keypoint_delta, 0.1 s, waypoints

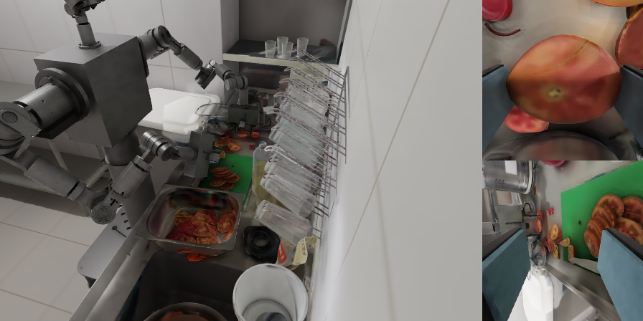R -99 674 870, 42 58 70, -19 81 -56, 47. L 15 834 1276, 1 100 0, -97 1 23, 70. Camera 888, 0 63 78, 100 0 0

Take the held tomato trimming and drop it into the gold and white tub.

R502500530505484502511482514 L499502499512500498487501505
